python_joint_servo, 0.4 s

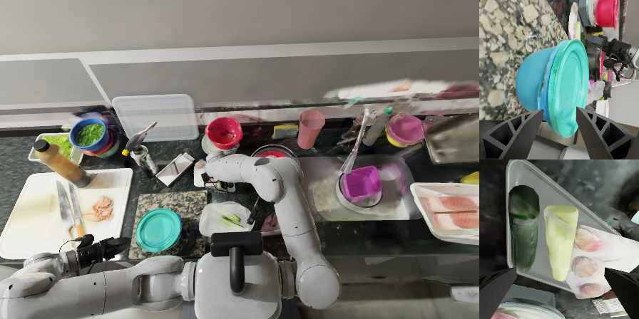R joints -147 106 121 -81 -1 -21 22, 493 91 77, 37 11 -92, -39 92 -5, 89. L joints 69 36 -2 -98 -110 32 -80, 160 416 152, 44 -77 -46, 23 -40 89, 44. Camera -86 -5 1136, 52 -1 -85, -2 -100 0
right.servo_j([-2.561, 1.852, 2.116, -1.410, -0.013, -0.365, 0.387])
right.gripper.move(0.089)
left.servo_j([1.203, 0.630, -0.029, -1.702, -1.923, 0.555, -1.394])
left.gripper.move(0.044)

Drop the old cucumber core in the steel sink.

right.servo_j([-2.570, 1.862, 2.116, -1.394, -0.018, -0.372, 0.387])
right.gripper.move(0.086)
left.gripper.move(0.045)
